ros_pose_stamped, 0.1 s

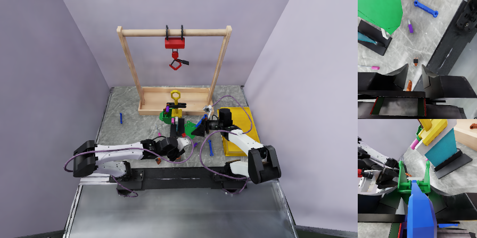R 225 -97 174, 17 96 -23, 70 -28 -65, 70. L 110 5 117, 30 -61 -73, -90 -44 0, 42. Camera -184 0 968, 53 -1 -85, -1 -100 0
right_pose: {position: {x: 0.2245, y: -0.0973, z: 0.1739}, orientation: {x: -0.743, y: -0.255, z: -0.299, w: 0.542}}
right_gripper: {position: 0.0700}
left_pose: {position: {x: 0.1100, y: 0.0050, z: 0.1172}, orientation: {x: 0.790, y: -0.490, z: 0.312, w: 0.196}}
left_gripper: {position: 0.0419}

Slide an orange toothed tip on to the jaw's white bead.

right_pose: {position: {x: 0.2226, y: -0.0972, z: 0.1731}, orientation: {x: -0.741, y: -0.256, z: -0.294, w: 0.547}}
right_gripper: {position: 0.0288}
left_pose: {position: {x: 0.1125, y: -0.0006, z: 0.1219}, orientation: {x: 0.784, y: -0.490, z: 0.321, w: 0.206}}
left_gripper: {position: 0.0423}
